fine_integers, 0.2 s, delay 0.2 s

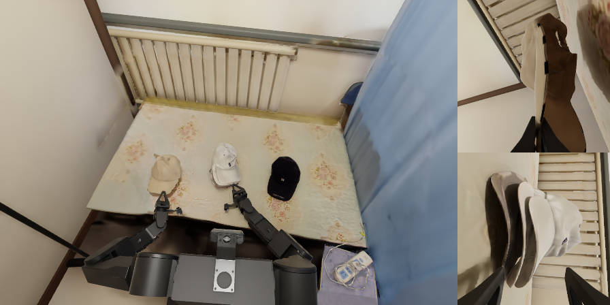R 526 -24 59, 87 49 -10, 9 4 99, 55. L 452 353 93, 99 9 12, 8 37 -92, 4. Camera -118 -3 1204, 62 2 -79, 5 -100 2
52595,-2351,5857,9832,16645,15123,5514,45207,35293,9306,-9109,12059,-8985,419

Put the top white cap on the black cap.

52732,-1564,6364,9744,16607,15318,5640,45228,35296,9332,-9110,12059,-8983,0
